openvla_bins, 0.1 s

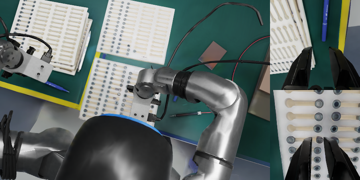R 22 44 676, -6 40 91, -98 -22 4, 16. L -301 -60 598, -9 13 99, -39 91 -16, 24. Camera 688, 0 -16 -99

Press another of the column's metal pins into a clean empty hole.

128 128 127 128 128 128 72 128 128 128 128 128 128 73
